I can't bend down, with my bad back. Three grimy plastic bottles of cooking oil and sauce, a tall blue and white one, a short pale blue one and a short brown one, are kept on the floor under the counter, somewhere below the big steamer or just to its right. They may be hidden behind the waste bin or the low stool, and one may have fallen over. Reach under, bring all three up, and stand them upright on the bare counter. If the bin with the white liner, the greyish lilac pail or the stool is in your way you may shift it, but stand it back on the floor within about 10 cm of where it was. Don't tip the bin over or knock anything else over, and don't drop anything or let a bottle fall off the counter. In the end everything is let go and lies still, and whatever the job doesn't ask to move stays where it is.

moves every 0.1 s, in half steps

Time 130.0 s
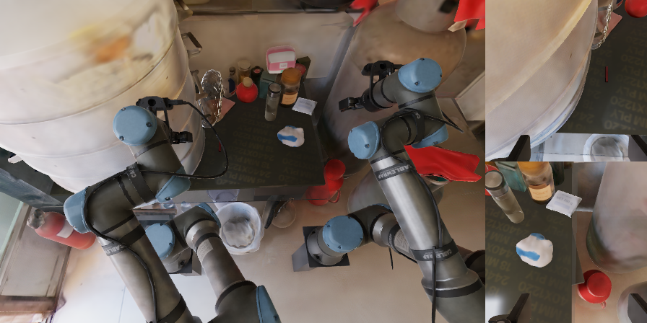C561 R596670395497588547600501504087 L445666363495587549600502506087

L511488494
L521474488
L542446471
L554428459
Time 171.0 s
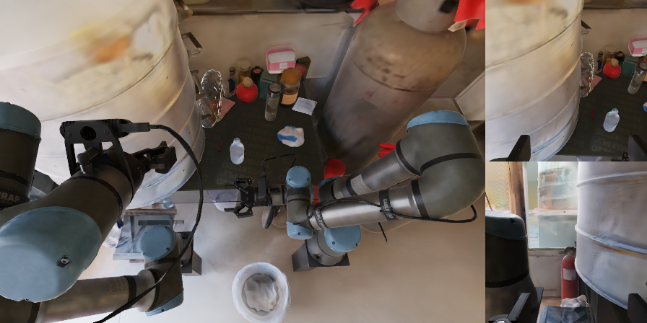C561 R479728337401511500500500600087 L450608322494562578600501507087

R439580476500498502500
R444586471
R451590470
R460594466500498500500
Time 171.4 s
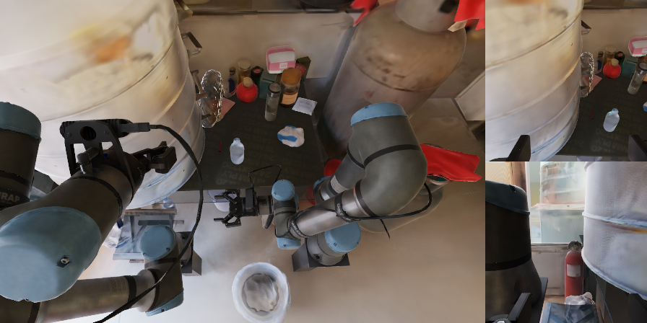C561 R469744332401510499499500600087 L450608322494562578600501507087

R468596465
R476596463500496500500
R484592464
R494588466
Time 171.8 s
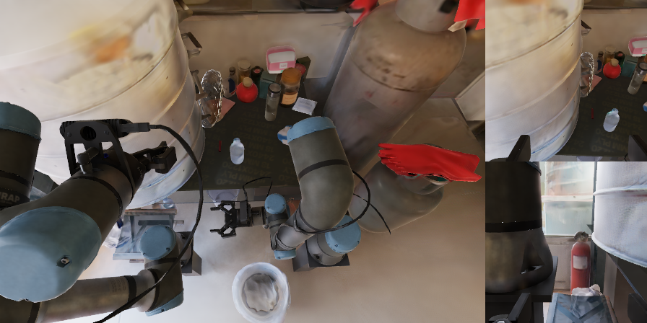C561 R465761325401510497497500600087 L450608322494562578600501507087

R504582468500498502500
R510574471
R515566476
R514556480
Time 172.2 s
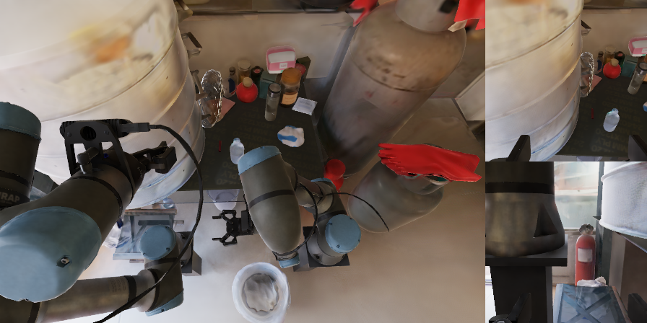C561 R466774320400509496496500600087 L450608322494562578600501507087

R515548485
R514538488498498500500
R514526492
R509516496
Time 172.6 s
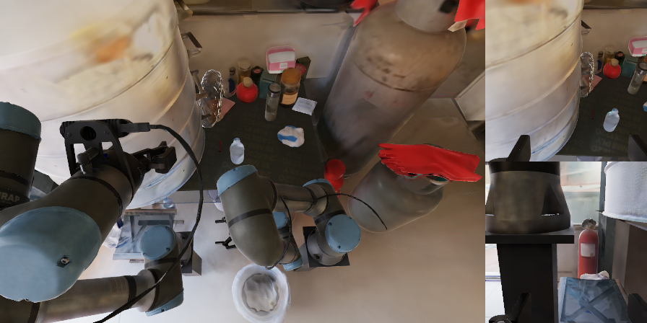C561 R468780318400509495495500600087 L450608322494562578600501507087

R505506497
hold
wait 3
R494506501
R475522505500502502500
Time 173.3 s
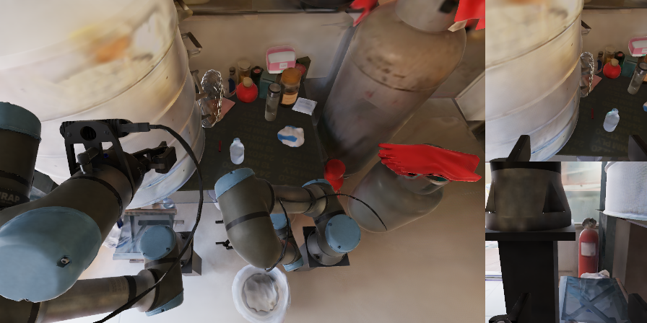C561 R468781318400509495495501600087 L450608322494562578600501507087

R449546511500504502500
R425570520500506502500
R407590531500508502500
R394608545501510504500
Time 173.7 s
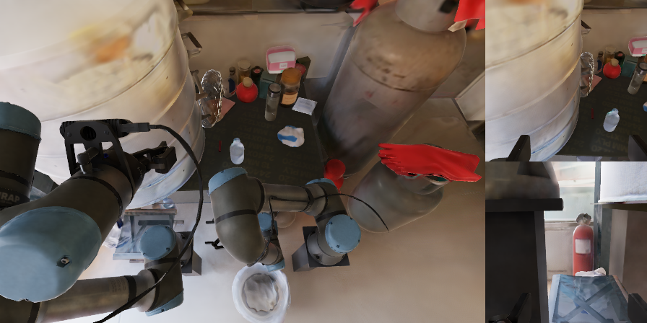C561 R454794322400507499499501600087 L450608322494562578600501507087

R387622560501512504500
R388632574501512504500
R394636588499512504500
R404636596501512504500
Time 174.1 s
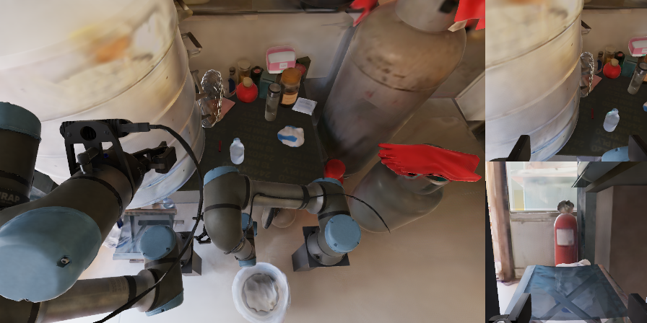C561 R433818336400503507507501600087 L450608322494562578600501507087

R417630602501512504500
R434620601501510504500
R449608596502508502500
R464590583502508502500
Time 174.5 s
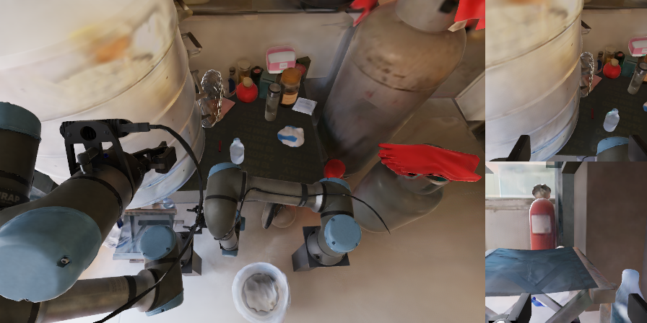C561 R421839354401501513513500599087 L450608322494562578600501507087

R476568565502506502500
R488542541
R497520518
R501508504
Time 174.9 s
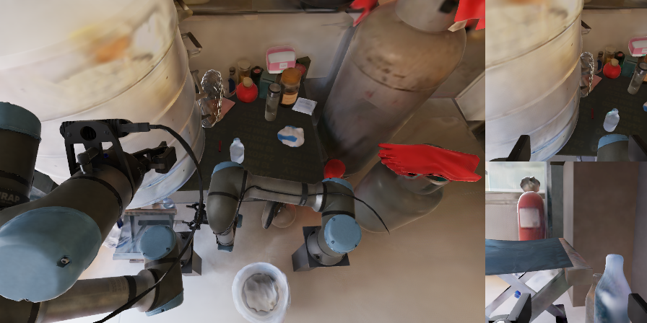C561 R418846361401499515515500599087 L450608322494562578600501507087

R502504500
R502504500
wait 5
R471504505
R418506515500498500500
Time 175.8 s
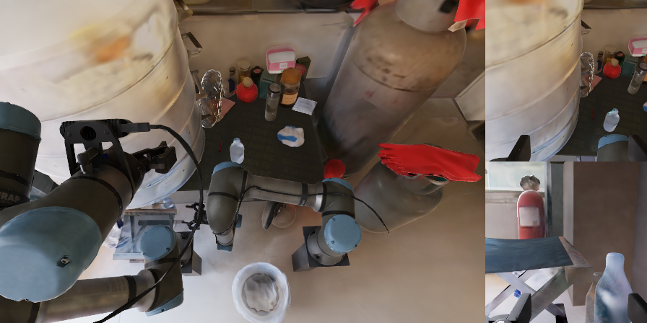C561 R415847361401500515515500599087 L450608322494562578600501507087

R399504518
R435502512
R481500503
hold
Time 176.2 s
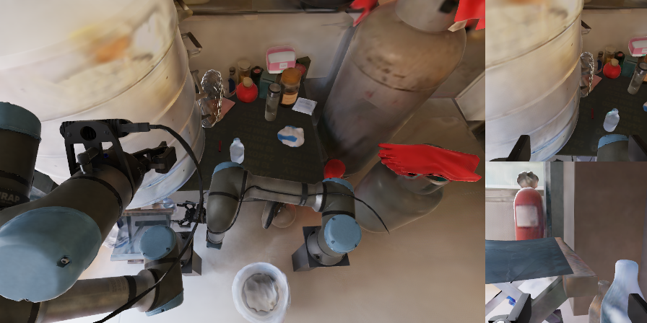C561 R404847363401500514514500599087 L450608322494562578600501507087

hold
hold
R500500500500498500460
R500500500500498500460
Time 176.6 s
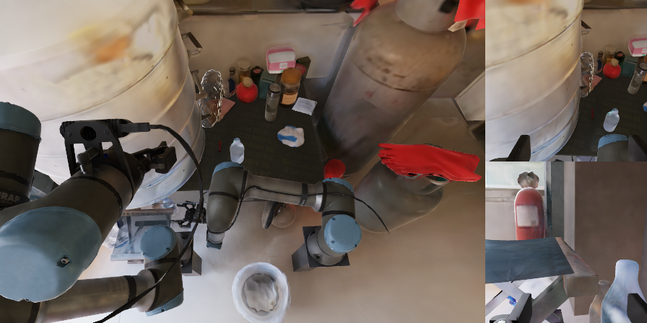C561 R405847363401500514514500599079 L450608322494562578600501507087

R500500500500500500460
R500500500500500500460
R500500498500500500460
R500500498500500500460
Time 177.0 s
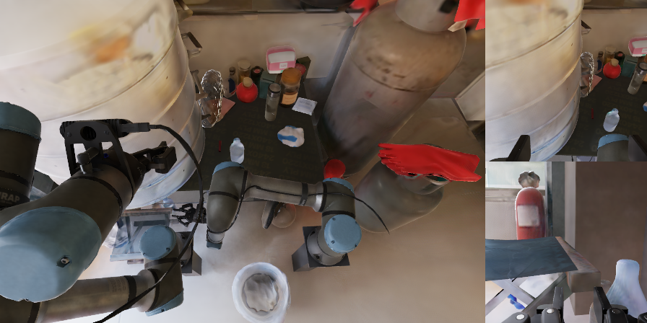C561 R405847363401500514514500599031 L450608322494562578600501507087

R500500502500500500469
R500500500500500500483
R500500500500500500495
hold
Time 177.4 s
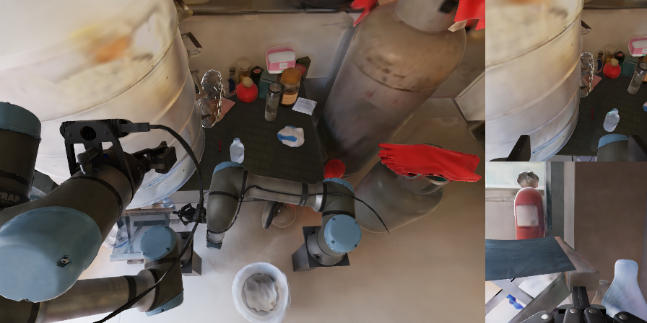C561 R405847363401500514514500599000 L450608322494562578600501507087

hold
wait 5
R500494500
R500490500
R498488500
